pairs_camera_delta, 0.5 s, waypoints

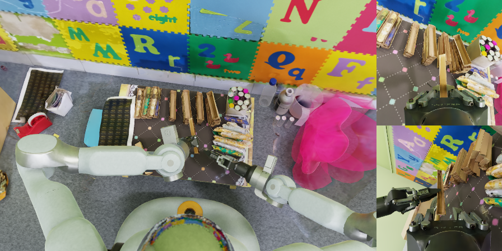R 73 99 1204, -83 -39 40, 40 9 91, 39. L 19 44 1218, 27 -20 94, 93 -21 -31, 15. Camera 1249, 1 -39 -92

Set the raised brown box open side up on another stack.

R: position x=-30 y=-13 z=+10 rotation rx=+0.6 ry=+2.3 rz=-0.8 grip=-5 | L: position x=-1 y=+0 z=+0 rotation rx=+0.0 ry=+0.0 rz=+0.0 grip=-3
